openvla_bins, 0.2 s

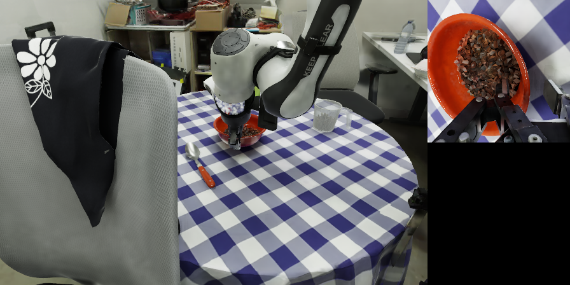R 67 -9 799, 11 51 85, -17 85 -49, 45. Camera 462, -1 -85 -53

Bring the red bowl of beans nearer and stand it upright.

128 129 130 128 128 128 131
